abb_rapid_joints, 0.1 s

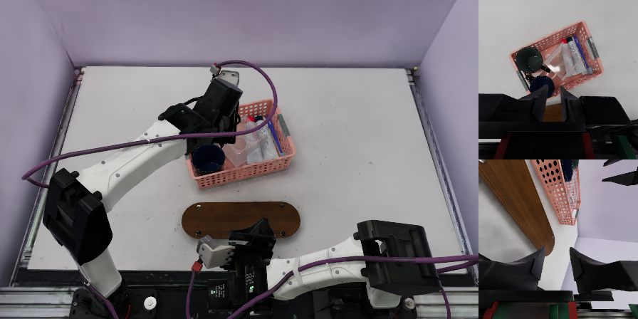R joints 92 97 54 -38 68 6, 144 -36 115, 92 10 -37, 38 -25 89, 56. L joints -40 99 89 -38 -19 -24, 371 45 198, 69 -15 -71, -17 -98 4, 26. Camera -167 0 952, 52 1 -86, 0 -100 -1
T_ROB_R: MoveAbsJ [91.5,97.2,54.0,-37.6,67.8,6.4], vmax, fine, tool0;
T_ROB_R: g_MoveTo 55.7;
T_ROB_L: MoveAbsJ [-40.5,99.2,89.1,-38.2,-19.3,-24.1], vmax, fine, tool0;
T_ROB_L: g_MoveTo 26.2;

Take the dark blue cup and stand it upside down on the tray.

T_ROB_R: g_MoveTo 56.1;
T_ROB_L: MoveAbsJ [-40.0,99.1,82.1,-31.2,-19.0,-23.7], vmax, fine, tool0;
T_ROB_L: g_MoveTo 28.0;
